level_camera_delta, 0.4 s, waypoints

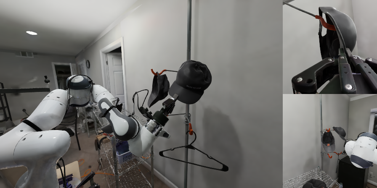R 176 103 515, 64 -73 24, -37 -57 -74, 7. Camera 444, -1 15 99, 100 4 0

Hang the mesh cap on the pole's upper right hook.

R499500498500500501537
